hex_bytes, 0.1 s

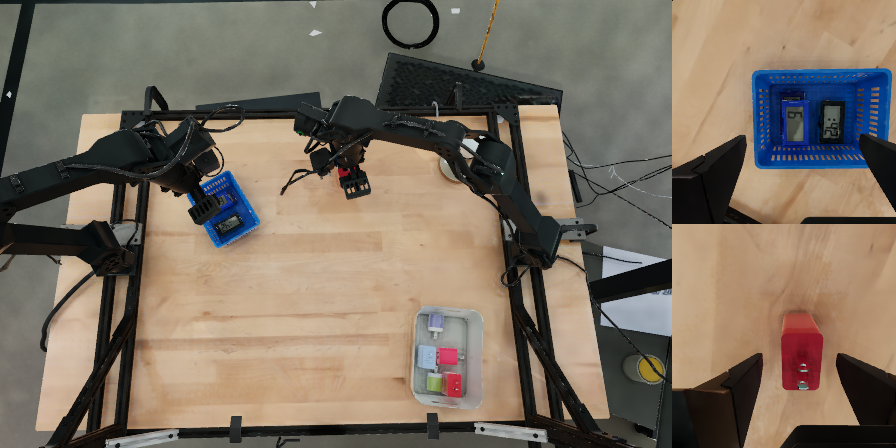R 35 935 380, 3 100 -1, -26 2 97, 51. L -271 865 309, 21 97 12, 53 -1 -85, 79. Camera 996, 1 97 26, 100 -1 0

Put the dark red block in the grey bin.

7FF7FB83D8008008005A680080080080080080000B
